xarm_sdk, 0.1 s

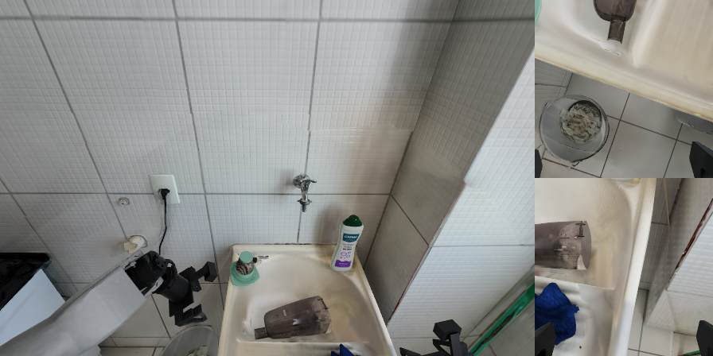R 419 -314 149, 78 15 -60, 18 -98 -1, 89. L 531 242 154, 15 -41 -90, -94 -35 0, 89. Base. Head 0 33. Camera 153 61 805, 84 -1 -53, -1 -100 1
right.set_servo_cartesian([418.5, -314.3, 149.4, -179.3, -52.9, 10.1])
right.set_gripper_position(840)
left.set_servo_cartesian([530.9, 242.0, 153.7, 179.7, -26.1, -69.6])
left.set_gripper_position(845)
base.move(0.0, 0.0, 0.0)
head.move(0.0, 33.3)

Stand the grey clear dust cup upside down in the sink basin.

right.set_servo_cartesian([418.4, -314.1, 149.2, -179.2, -52.8, 10.0])
left.set_servo_cartesian([531.0, 242.1, 154.0, 179.7, -26.2, -69.6])
left.set_gripper_position(843)
base.move(10.3, 1.6, 0.0)
